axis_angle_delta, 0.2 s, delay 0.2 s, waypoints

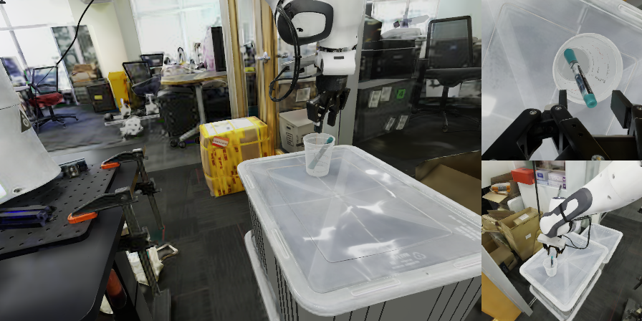R 707 86 161, 5 23 -97, 94 31 12, 51. Camera 328 -520 386, 19 89 -42, 96 -25 -9

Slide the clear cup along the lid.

position: 0.6 1.5 1.1; rotation: -0.89 -0.15 0.42 26.5; gripper: 5.0
